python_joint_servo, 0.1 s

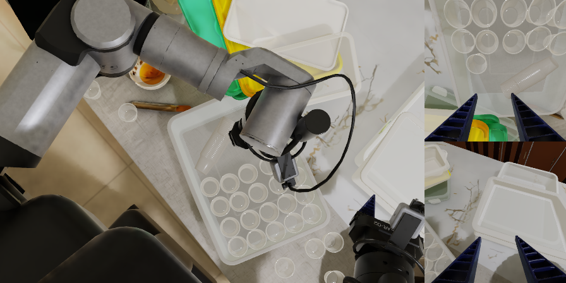R joints -6 -42 -4 -136 -37 73 -80, 430 -252 176, 76 21 -61, 33 -94 9, 55. L joints -90 35 -75 -89 84 84 129, 373 29 118, 0 0 -100, -91 42 0, 54. Camera 204 -4 965, 11 10 -99, 68 -74 0
right.servo_j([-0.112, -0.731, -0.061, -2.375, -0.640, 1.283, -1.405])
right.gripper.move(0.055)
left.servo_j([-1.579, 0.618, -1.313, -1.547, 1.473, 1.470, 2.257])
left.gripper.move(0.054)

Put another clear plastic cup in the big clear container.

left.servo_j([-1.589, 0.670, -1.316, -1.611, 1.491, 1.471, 2.241])
left.gripper.move(0.055)
